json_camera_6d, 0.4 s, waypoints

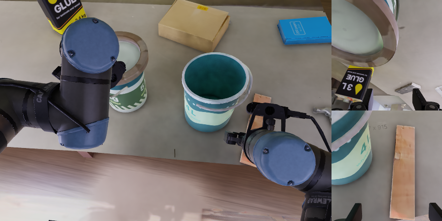R 239 79 634, 22 1 97, 96 16 -22, 87. L -235 -138 591, -43 -13 89, -60 78 -17, 56. Camera 743, -4 -51 -86
{"right": {"position": [0.239, 0.079, 0.634], "rotation": [0.161, -0.987, -0.026, 0.961, 0.163, -0.224], "gripper": 0.087}, "left": {"position": [-0.235, -0.138, 0.591], "rotation": [0.675, 0.613, 0.412, -0.602, 0.780, -0.173], "gripper": 0.056}}

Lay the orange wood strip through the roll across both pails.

{"right": {"position": [0.289, 0.089, 0.700], "rotation": [0.245, -0.955, -0.167, 0.937, 0.277, -0.211], "gripper": 0.088}, "left": {"position": [-0.222, -0.137, 0.615], "rotation": [0.384, 0.827, 0.410, -0.822, 0.509, -0.255], "gripper": 0.056}}
